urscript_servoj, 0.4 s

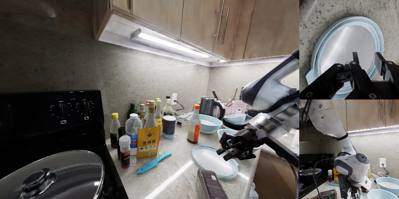R joints -27 7 11 -144 77 152 -35, 494 -91 68, 44 37 -82, 63 53 57, 33. Camera 378 394 393, 81 -54 -21, -55 -84 3
servoj([-0.4786, 0.1257, 0.1972, -2.5155, 1.3445, 2.6526, -0.6101])
rq_move(161)

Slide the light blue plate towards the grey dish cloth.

servoj([-0.4661, 0.2341, 0.2145, -2.4619, 1.4516, 2.6934, -0.7178])
rq_move(159)
